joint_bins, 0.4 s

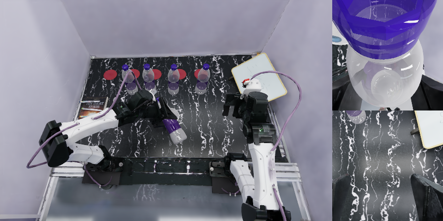R joints 1 37 51 -45 -1 1, 226 -298 248, 86 2 -51, 2 -100 0, 91. L joints -49 72 50 -19 11 -74, 179 -10 182, 34 -71 -62, 15 -61 78, 58. Camera -214 -38 958, 49 5 -87, 6 -100 -3

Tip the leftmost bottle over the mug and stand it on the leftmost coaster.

128 128 128 128 128 128 255 122 138 122 149 138 102 51
